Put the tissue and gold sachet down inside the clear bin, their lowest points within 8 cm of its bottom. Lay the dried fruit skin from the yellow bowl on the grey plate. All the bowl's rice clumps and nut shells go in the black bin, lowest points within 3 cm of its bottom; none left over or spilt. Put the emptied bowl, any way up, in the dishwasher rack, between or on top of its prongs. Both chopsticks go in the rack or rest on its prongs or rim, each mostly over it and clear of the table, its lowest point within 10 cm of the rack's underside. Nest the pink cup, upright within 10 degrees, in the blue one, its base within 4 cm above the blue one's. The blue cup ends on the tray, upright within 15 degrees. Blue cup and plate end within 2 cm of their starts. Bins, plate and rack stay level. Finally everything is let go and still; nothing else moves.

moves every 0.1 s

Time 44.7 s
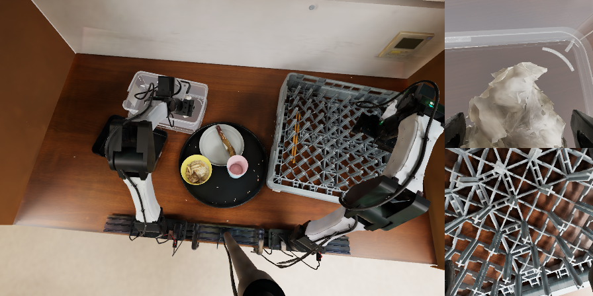C571 R623677320509599512584499446092 L463719375527583548594488468075

L499505497
L499503499
L499502499
L499502499
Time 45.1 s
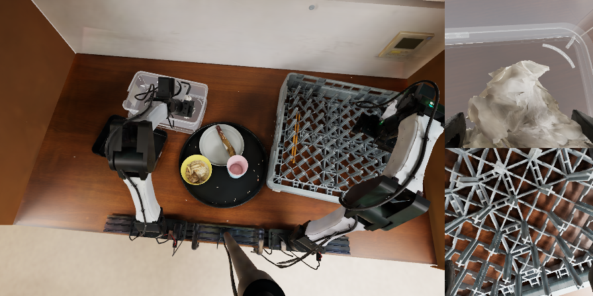C571 R623677320509599512584499446092 L463719375527583548594488467075

L499501499
hold
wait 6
L500487500
L500475500
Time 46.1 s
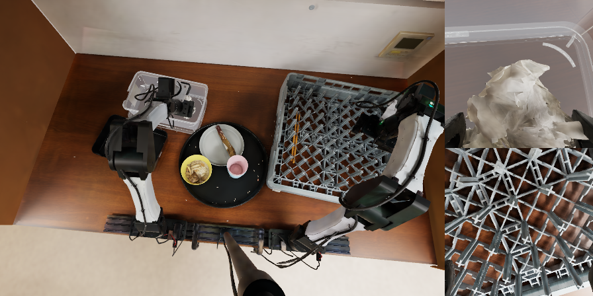C571 R623677320509599512584499446092 L463720374527584548594488467075

L500446501
L501419506503500500500
L511407506506496500500
L521404506509491500500
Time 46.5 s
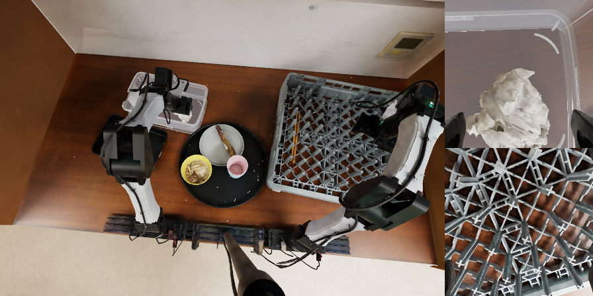C571 R623677320509599512584499446092 L462707369524589538595487471075

L538428484502482501500
L556453468495475501500
L563469457491469502500
L562473456491464502500
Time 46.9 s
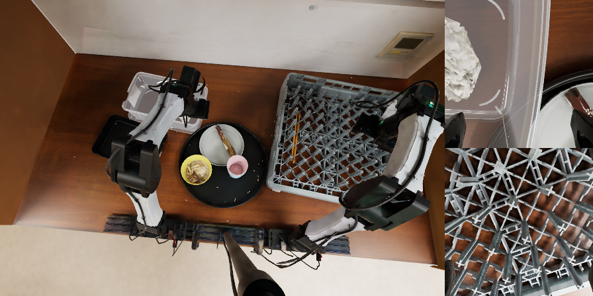C571 R623677320509599512584499446092 L480699353512596525599491489075

L559471458493460502492
L560472460494458501492
L555479465495460500490
L550489469494463500493
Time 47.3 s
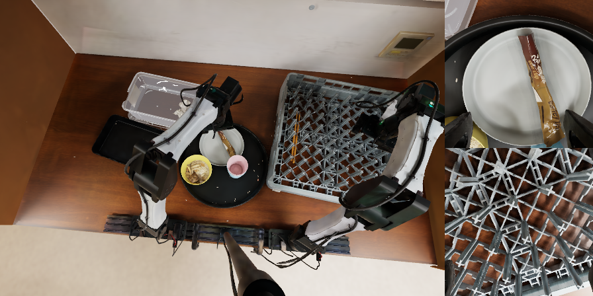C571 R623677320509599512584499446092 L496694337499599514598498518065

L538492479496470499485
L531491487499477498488
L520490496502484497494
L514489500503490497500
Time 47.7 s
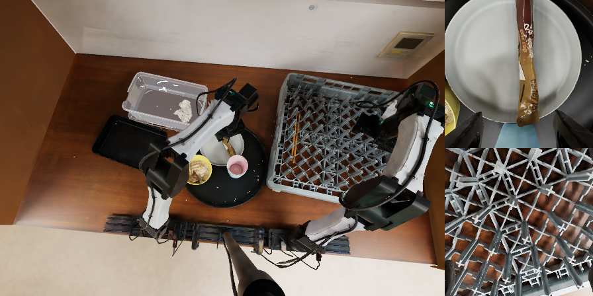C571 R623677320509599512584499446092 L505694330494600507591503542051

L510490502503495497500
L510491502503497497500
L510491502503499498500
L510491502503499498500
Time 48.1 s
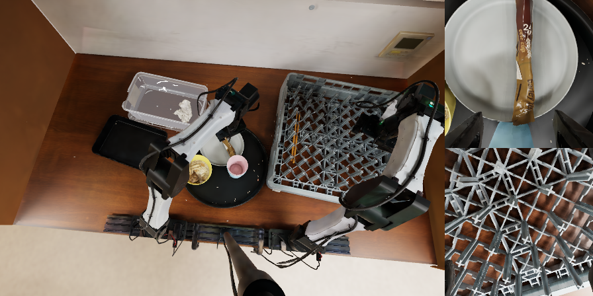C571 R623677320509599512584499446092 L506693330494600508590501545051

L508493501
L504496500
L501498500
L500498501
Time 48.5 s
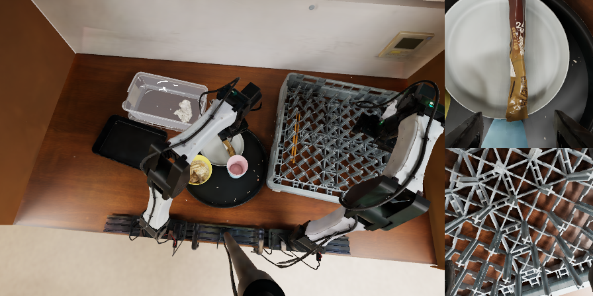C571 R623677320509599512584499446092 L507692330495599509589500545051

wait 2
L500511500499501499500
L500522499497501498500
L499547495493502498500
L498567491489503497500
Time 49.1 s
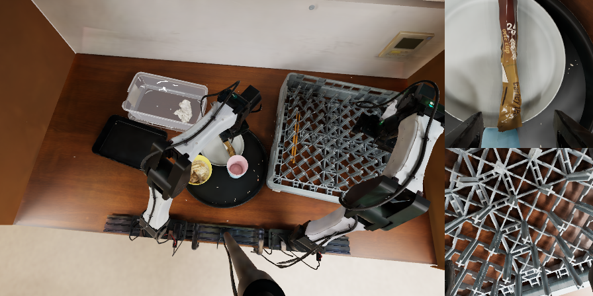C571 R623677320509599512584499446092 L509697331498599510589497545051

L497571489488503498500
L494567488489503499500
L493549491492502499500
L493537493494501499500
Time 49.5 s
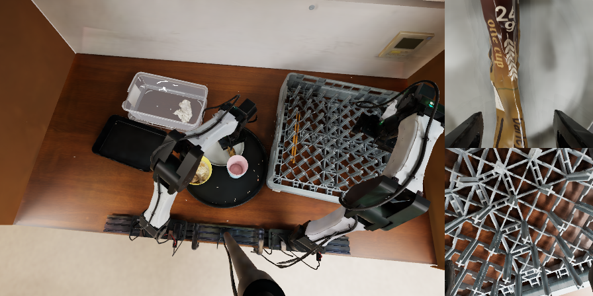C571 R623677320509599512584499446092 L510718329500600503590499543051

L494523494496501499500
L493515495496501500500
L493510495496501500500
L494508496496500500500
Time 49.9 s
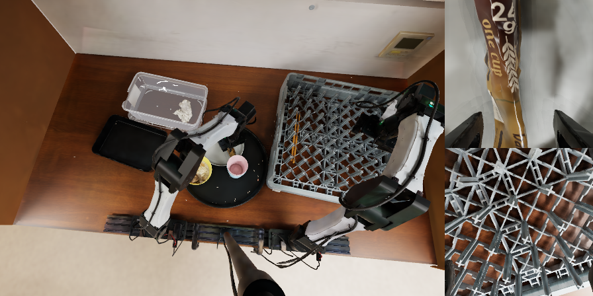C571 R623677320509599512584499446092 L509721329500600502591499542051

L494508496497500500500
L494508496497500499500
L494507496497500500500
L497504497
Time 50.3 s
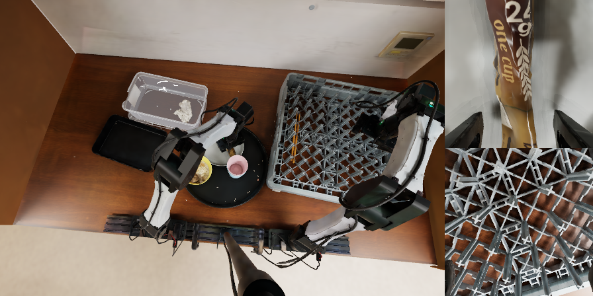C571 R623677320509599512584499446092 L508723328500600500590500543051

L499502499
hold
hold
hold
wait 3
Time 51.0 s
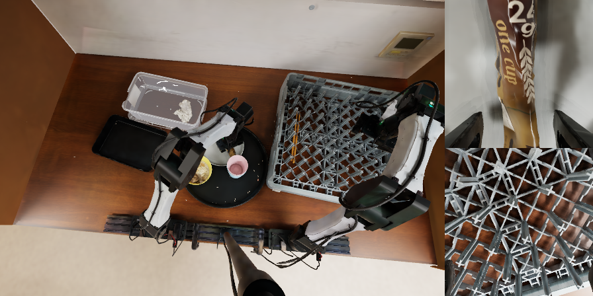C571 R623677320509599512584499446092 L508723328500600500591501542051

L500500500500500500460
L500500500500500500460
L500500500500500500470
L500500500500500500479
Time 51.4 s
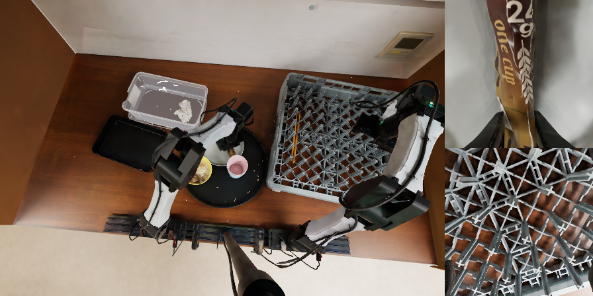C571 R623677320509599512584499446092 L508723328500600500591501542021

L500500500500500500479
L500500500500500500479
L502488502501500499490
L503477505502500498490
L502454510502500498490
L503431517503500498490
